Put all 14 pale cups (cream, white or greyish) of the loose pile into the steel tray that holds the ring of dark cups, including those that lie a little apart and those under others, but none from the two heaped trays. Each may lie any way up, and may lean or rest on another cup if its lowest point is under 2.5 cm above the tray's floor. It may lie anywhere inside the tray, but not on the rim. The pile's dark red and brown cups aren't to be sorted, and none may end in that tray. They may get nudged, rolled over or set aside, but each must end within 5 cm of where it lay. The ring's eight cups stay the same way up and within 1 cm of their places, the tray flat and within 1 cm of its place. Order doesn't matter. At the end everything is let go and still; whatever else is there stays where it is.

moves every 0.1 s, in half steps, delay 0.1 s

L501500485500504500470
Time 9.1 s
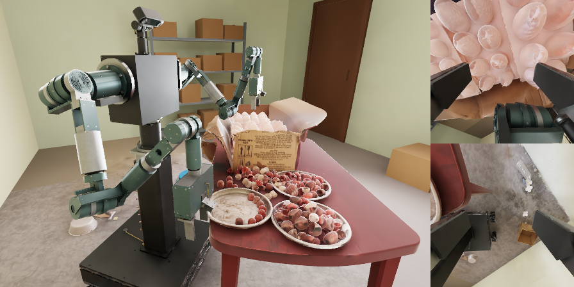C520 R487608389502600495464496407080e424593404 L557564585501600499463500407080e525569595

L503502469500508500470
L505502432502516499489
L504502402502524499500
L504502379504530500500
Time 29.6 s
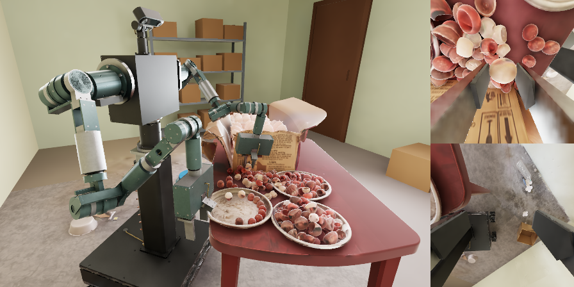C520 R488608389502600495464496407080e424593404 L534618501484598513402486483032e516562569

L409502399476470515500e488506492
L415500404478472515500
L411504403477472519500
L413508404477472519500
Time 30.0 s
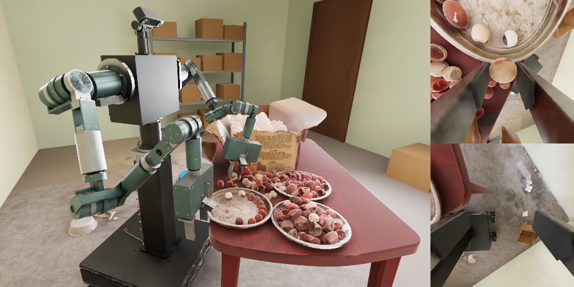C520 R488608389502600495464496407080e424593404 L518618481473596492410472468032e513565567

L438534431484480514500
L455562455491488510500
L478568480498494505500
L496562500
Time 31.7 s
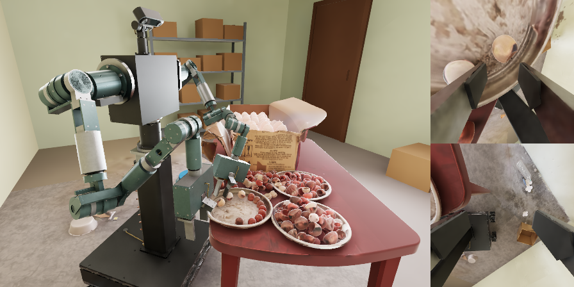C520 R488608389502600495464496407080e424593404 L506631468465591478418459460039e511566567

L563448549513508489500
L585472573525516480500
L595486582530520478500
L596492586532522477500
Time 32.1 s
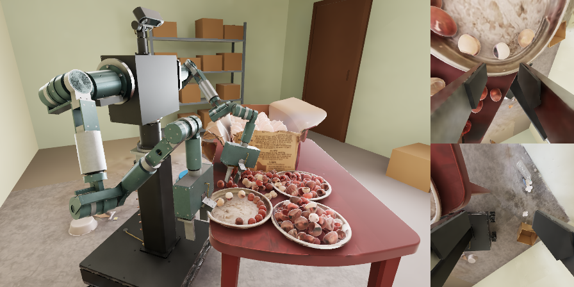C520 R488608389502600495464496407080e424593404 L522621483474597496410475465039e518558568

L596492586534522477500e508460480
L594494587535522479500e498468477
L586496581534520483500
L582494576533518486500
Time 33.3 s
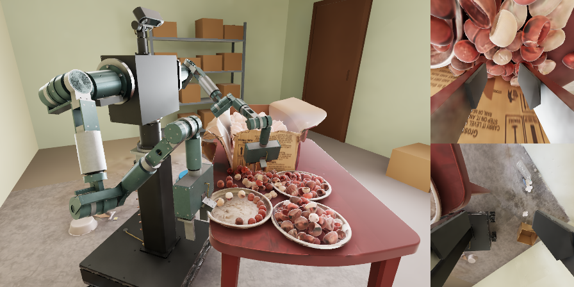C520 R488608389502600495464496407080e424593404 L552625513499592538401506484039e519550563

hold
L499506503
L500512506
L499514509
L499516509
L498516507e491524505
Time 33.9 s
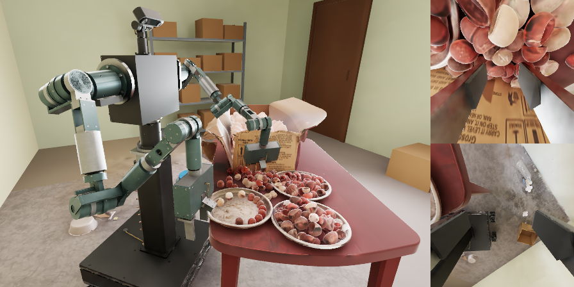C520 R488608389502600495464496407080e424593404 L552627514499593538401505485039e519552564

L500516506e489526504
L496518506
L496516506
L498516505
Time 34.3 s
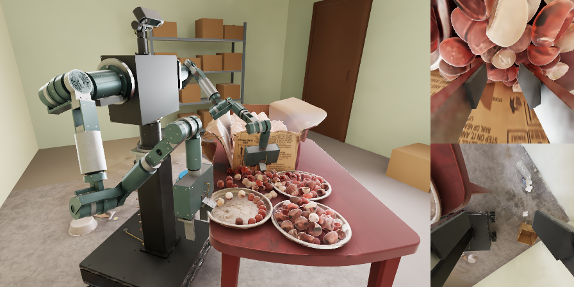C520 R488608389502600495464496407080e424593404 L552631516499592538401506485039e518555565

L500516506
L501512502
L501510497
L500500500
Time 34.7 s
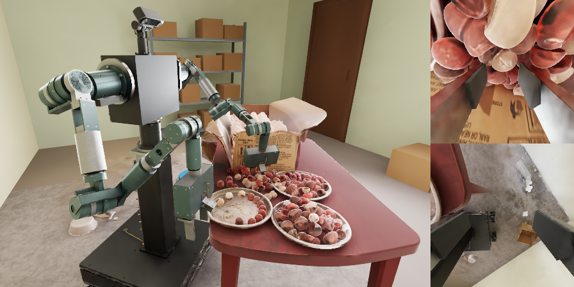C520 R488608389502600495464496407080e424593404 L553632516500592539402507484039e518556565

L500500500
L500504500
hold
hold
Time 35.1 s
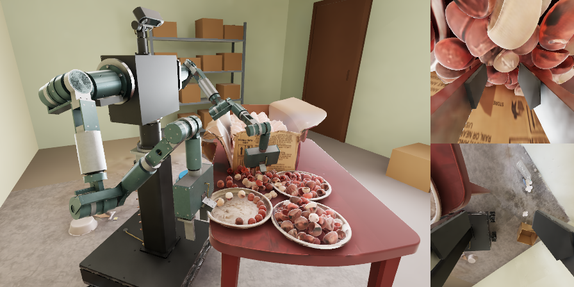C520 R488608389502600495464496407080e424593404 L553632516500592539401507484039e517556565

L498502501500484494500
L501502502500470487500
L501504502500512506500
L499506498500556523500
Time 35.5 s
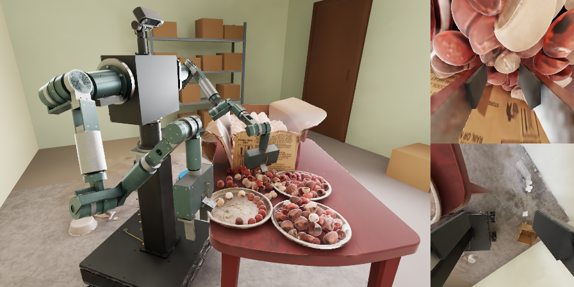C520 R488608389502600495464496407080e424593404 L554632517500592539402508481039e517556565

L497506497499508503500
L490508497499450481500
L492510496500480494500
L496510495500524511500
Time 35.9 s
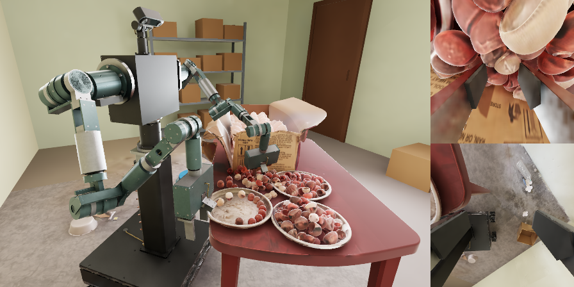C520 R488608389502600495464496407080e424593404 L554633517501592539404512475039e517556565

L497508497500520511500
L500500500500500500500
L500500500500500500500
L497502499
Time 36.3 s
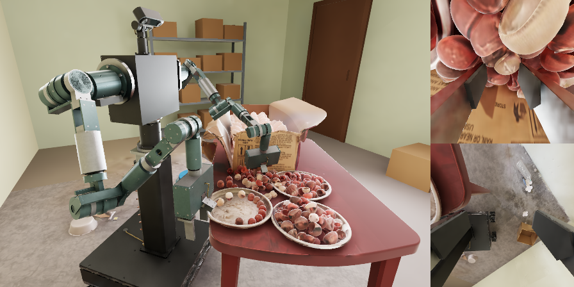C520 R488608389502600495464496407080e424593404 L555633517502592540402510482039e517555564

L497500499
hold
L496502500
L496494495
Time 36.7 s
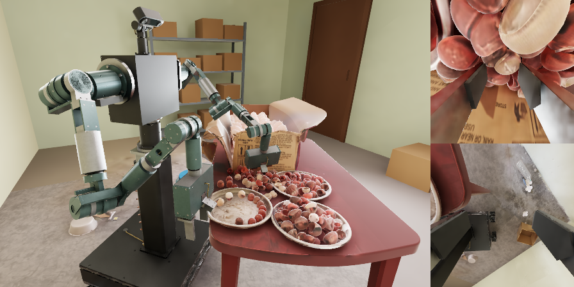C520 R488608389502600495464496407080e424593404 L555633517502592540402509482039e517554564

L495488491
L493490488497504503500
L496492489498504505500
L495496493
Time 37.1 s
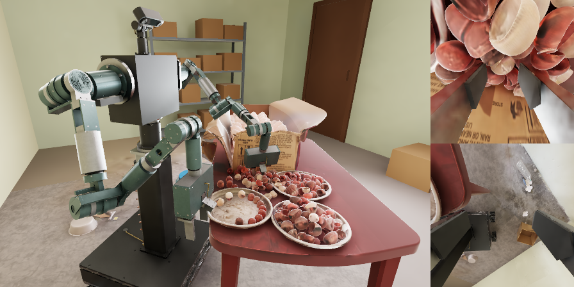C520 R488608389502600495464496407080e424593404 L552632515498593538401505484039e518553564

L504494499e498506501
Le497512503
Le495514504
Le495514504
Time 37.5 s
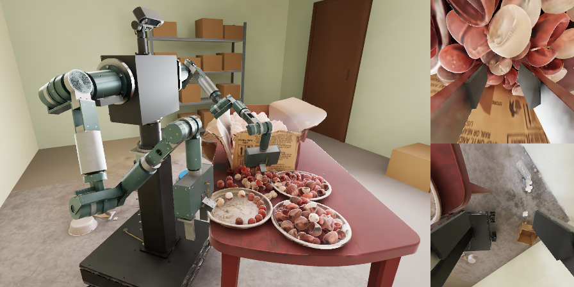C520 R488608389502600495464496407080e424593404 L553631514498593538401505484039e518551563

Le495514504
L499500503
L500500504
L500500504
L500500506e495522510
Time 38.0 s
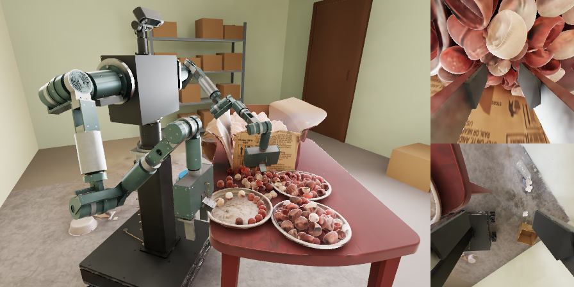C520 R488608389502600495464496407080e424593404 L552631514499593537401505485039e518552563

L500500506e493524509
L494502502
L497500503
L500500504
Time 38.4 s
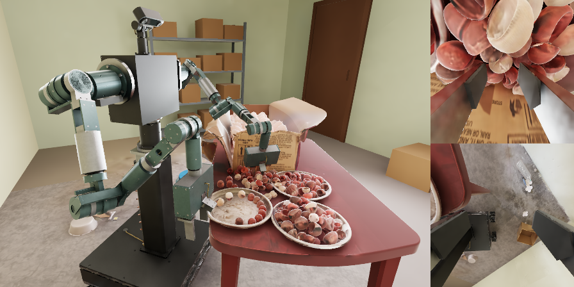C520 R488608389502600495464496407080e424593404 L552631515499593537401505485039e518554565

L500502504
L500502506
L500502506
L500502504
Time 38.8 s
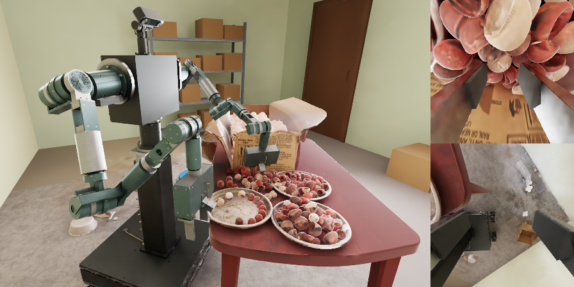C520 R488608389502600495464496407080e424593404 L552631516498593537401504485039e518556566

L500502504e496516508
Le496514506
L496504501
L501504502
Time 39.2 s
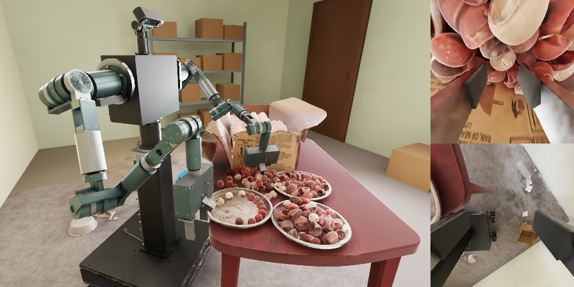C520 R488608389502600495464496407080e424593404 L553632517499593538401505485039e518557566

L501504502
L499504503
L499504503
L499504503
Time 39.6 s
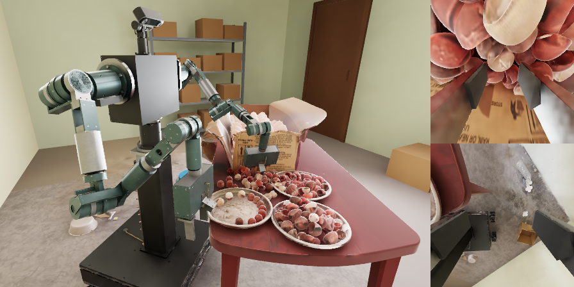C520 R488608389502600495464496407080e424593404 L552633517498593538401504485039e517558567

L500504500
hold
L500502500
L501504497
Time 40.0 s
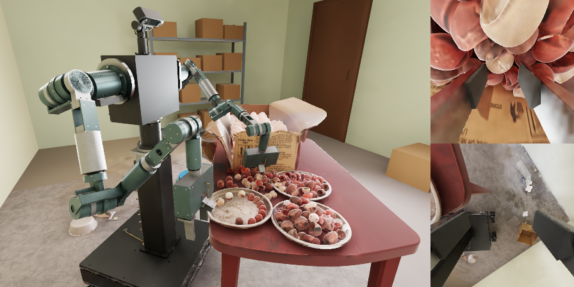C520 R488608389502600495464496407080e424593404 L552633518498593538401504485039e517558566

L501504497
L499504498
L499504498
L501502497
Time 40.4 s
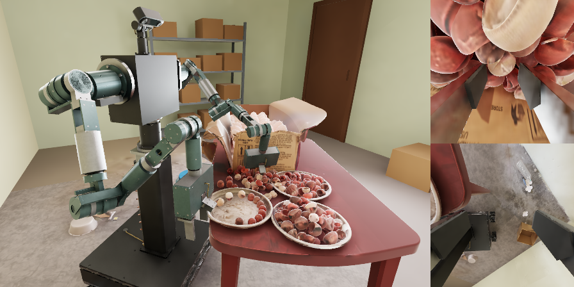C520 R488608389502600495464496407080e424593404 L553634517499592538401505485039e517557566

L501502497
hold
hold
hold
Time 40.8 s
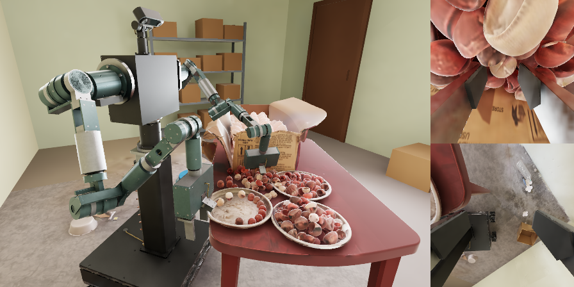C520 R488608389502600495464496407080e424593404 L553634517499592538401505485039e517556565

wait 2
L500500500499500498495
L500500500499500498495
L498500501500500500493
L500500500500500500493
L500500500500500500493
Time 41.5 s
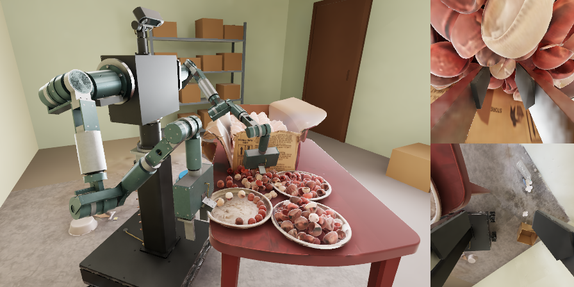C520 R488608389502600495464496407080e424593404 L552634516499593538401505485031e517557565

L500500500500500500493
L500500500500500500493
L500498500500500500495
L500500500500500500495
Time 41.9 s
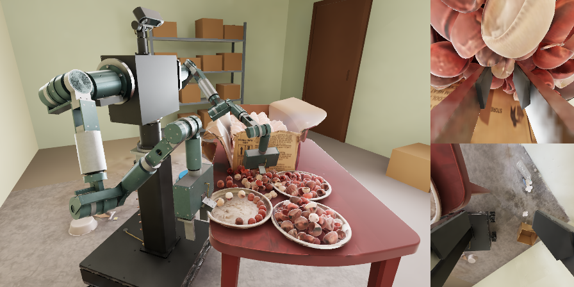C520 R488608389502600495464496407080e424593404 L552634516499593538401505485027e517557565

L500500500500500500507
hold
hold
L501490502
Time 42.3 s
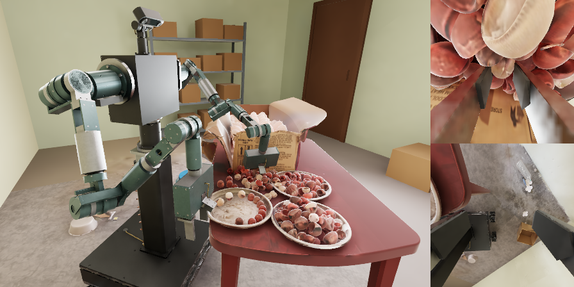C520 R488608389502600495464496407080e424593404 L552634516499593538401505485027e517557565

L499478503
L499464492
L502452482
L503460484
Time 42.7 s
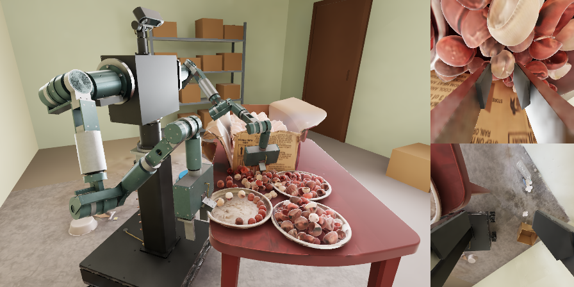C520 R488608389502600495464496407080e424593404 L553628515499593538401505485027e518555565

L502476489
L500488496
L502494499
L500500500
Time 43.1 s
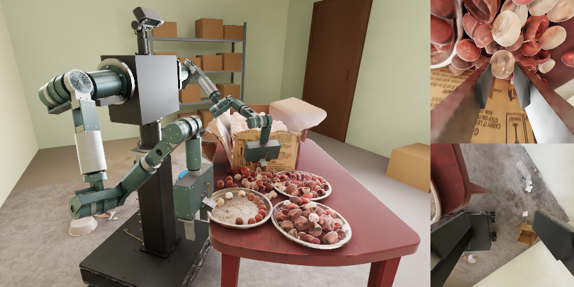C520 R488608389502600495464496407080e424593404 L552624513499593537401505485027e518551563

hold
L500486496
L500472489
L478466463492492501500
L453464443484482502500
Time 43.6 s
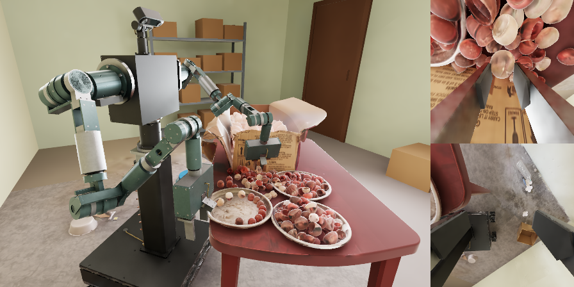C520 R488608389502600495464496407080e424593404 L551621512498593537402504483027e519550563

L426478427474474505500
L408496419469468509500
L399504418471466513500
L397504417471466515500
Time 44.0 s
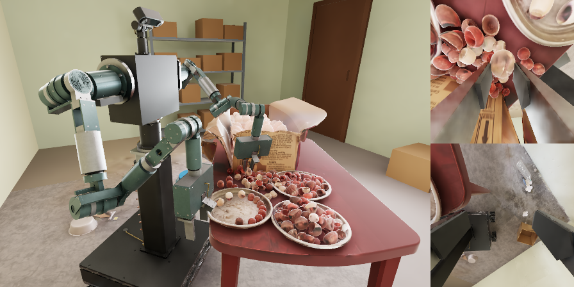C520 R488608389502600495464496407080e424593404 L532617494486598514409493460027e517554564

L397502417473466519500
L399504418473466521500
L414522429478472517500
L429542445483478517500
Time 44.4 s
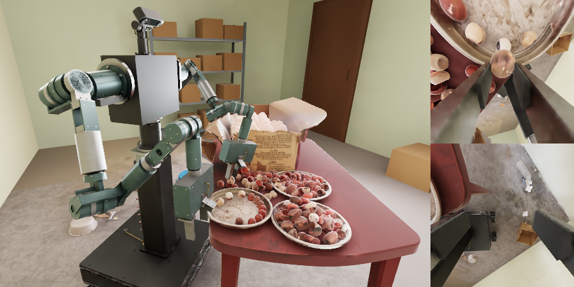C520 R488608389502600495464496407080e424593404 L512619475473596489423472442027e513563566

L460552472491488510500
L488560496
L499544503
L498526501
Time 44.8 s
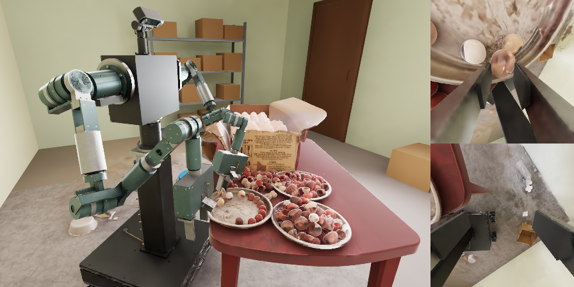C520 R488608389502600495464496407080e424593404 L506630472469594483428466439027e509568567

L500512500
hold
hold
hold
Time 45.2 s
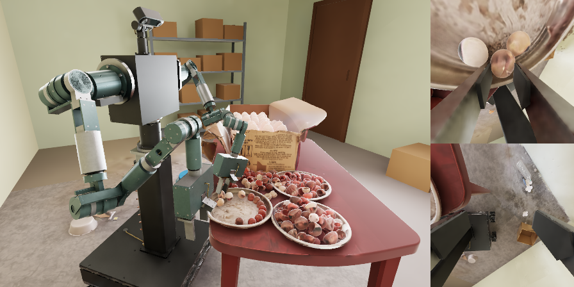C520 R488608389502600495464496407080e424593404 L506631472469594483428466440027e509569567

R500500500500500500460 L500498500500500500514
R500500500500500500460 L500498500500500500514
R500500500500500500479 L503486501
R500500500500500500493 L508474505
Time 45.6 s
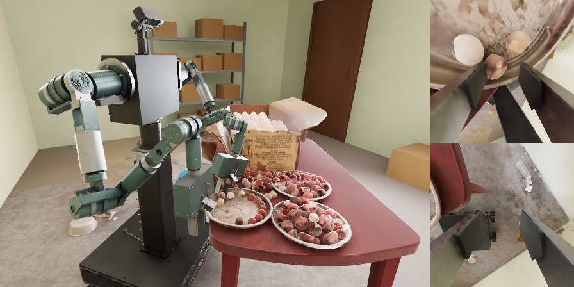C520 R488608389502600495464496407044e424593404 L506631472469594483428466440040e509568567

L523444515501502497500
L535420525500506494500
R511500513500496500500e502496493 L551408541500512487500
R523500528502492499500e508494497 L561404554503516484500
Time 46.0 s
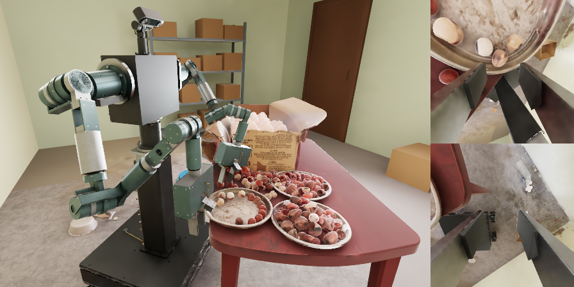C520 R488608390503600495464496407039e426592405 L513615478473595486423470443040e515564569

R546500555503484497500 L567400559504520482500
R563500577503476497500 L567400560503522480500e555444527
R579500599503470497500 L568398562503522480500e554440529
R587500608504468494500 L569398564506520481500
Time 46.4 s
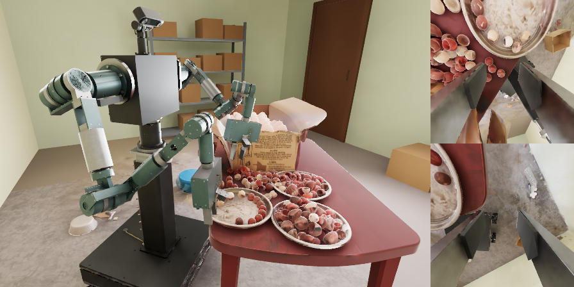C520 R501608405505600497480499402039e432590409 L527594491485599492412483456040e525554575

R591500613504466494500 L566398563506520483500
R588500610504468494500 L565400561504520482500
R588498610504468492500 L562412575505514483500
R589498612502466493500 L559422591506508487500
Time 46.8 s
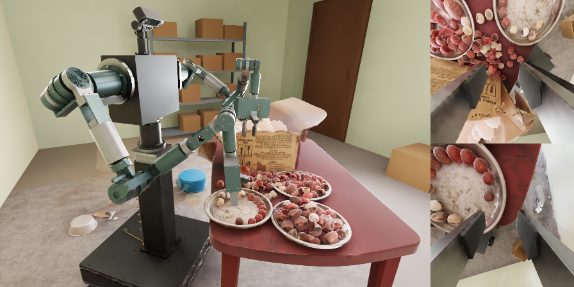C520 R518609426510599502501502400039e442586419 L539576504495600497405495468040e533544580

R588498610502466493500 L550446605504498492500e523504557
R589498614502468493500 L543464621500490496500e517530568
R586498611502468493500 L534480622499486498500
R589498614502466493500 L533488629500482500500
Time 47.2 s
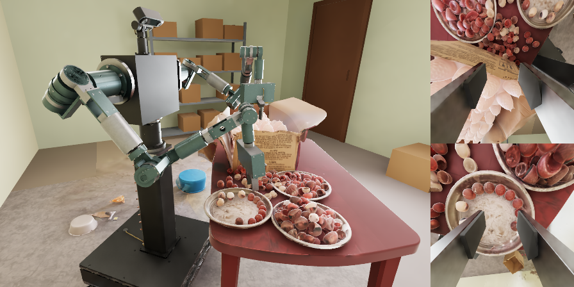C520 R540609452515599507529502404039e455576431 L550564531501600500407501464040e538545596

R585506607502470493500 L532492631500480500500
R580510600501472491500e546430538 L532492631500480500500e498538580
R560528576500480494500e534444522 L529492624500480500500e492534571
R541542547497488497500 L527494612498482501500
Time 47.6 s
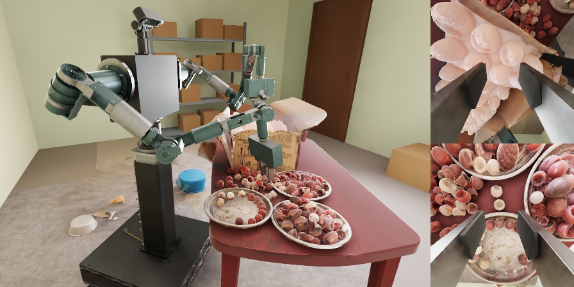C520 R555611471519598510546500411039e463565439 L555563555500600500412501453040e539550611

R522538526498492501500 L522494594500486500500
R505528509 L520496576502488499500
R503512503 L512498551500492500500
Re502496482 L507498531
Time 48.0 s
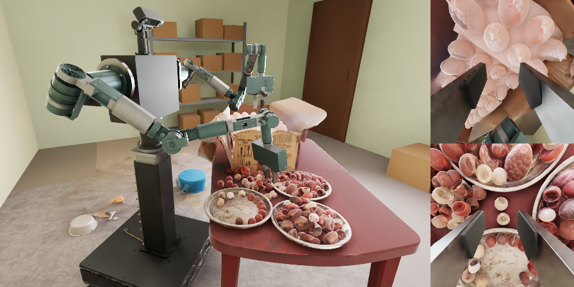C520 R560619476519598510550499413039e466560442 L560562575500600500418500443040e539553624

Re504496482 L503498514
L501500504
hold
hold
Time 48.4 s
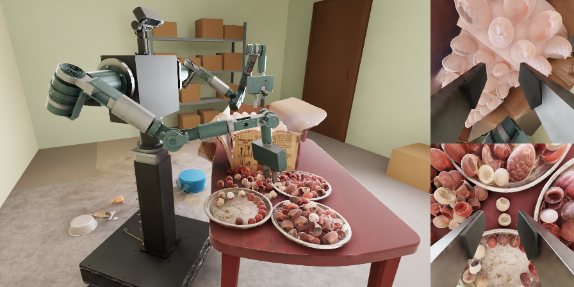C520 R560619476519598510550500414039e466559441 L560561576500600500417500444040e538553626

hold
hold
R503514501
R503526503
R503540503
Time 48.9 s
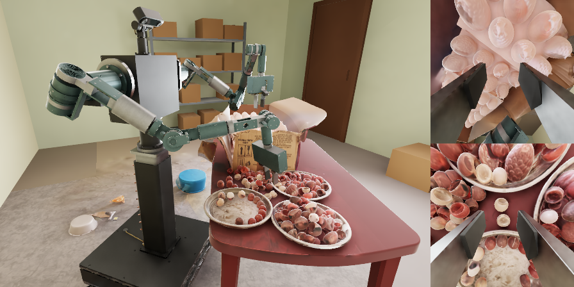C520 R560620476519598510550499413039e466559441 L560562576500600500417500444040e538553626

R508550504
R506550504
R504542505e504490499
R503534503e505490496
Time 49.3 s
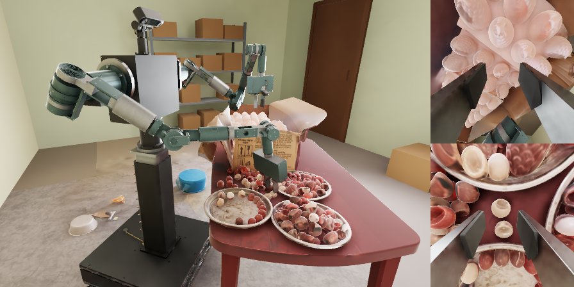C520 R562632477519598510550499414039e466558443 L560562576500600500417500444040e538553626

R504526499
R503520503
R503518503
R501508502
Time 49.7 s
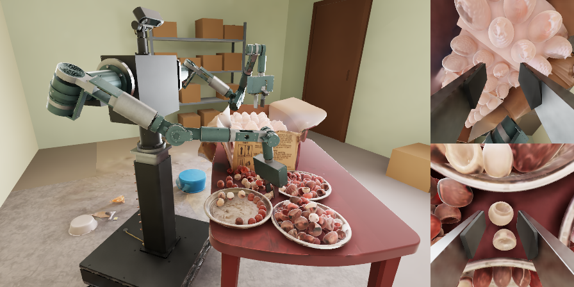C520 R562636477519598510550500413039e467556444 L560562576500600500417500444040e538553626

hold
hold
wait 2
R502500499502502499495
R500500500500500500495
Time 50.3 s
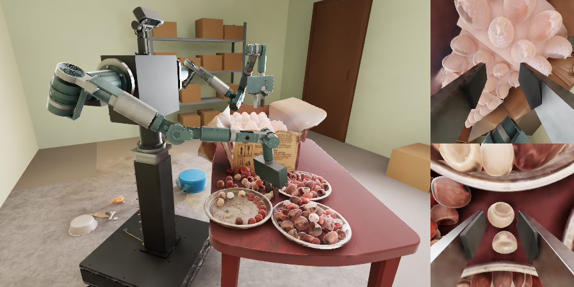C520 R562637477519598510550500413038e468555444 L560562576500600500417500444040e538553626

R498500501500500500493
R500500500500500500493
R502500499500500500493
R500498500500500500493
